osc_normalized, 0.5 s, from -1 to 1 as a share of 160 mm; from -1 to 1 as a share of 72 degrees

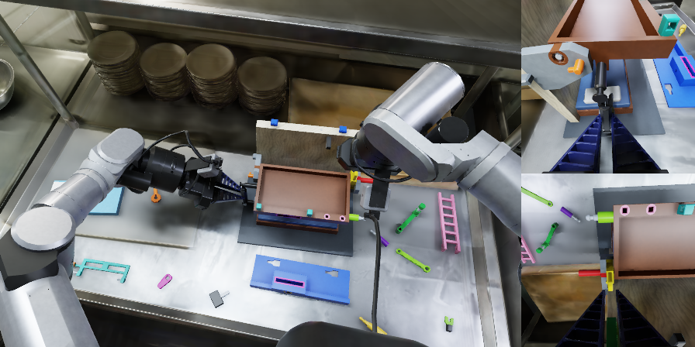R 511 -72 218, 21 1 -98, -6 100 -1, 16. L 476 173 86, 11 -88 -46, -99 -7 -11, 14. Camera 95 54 851, 50 10 -86, 19 -98 0

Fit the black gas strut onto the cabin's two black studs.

[0.000, 0.000, 0.000, 0.000, 0.000, 0.000, 0.71, 0.011, 0.003, 0.017, 0.000, 0.021, 0.001, 1.00]
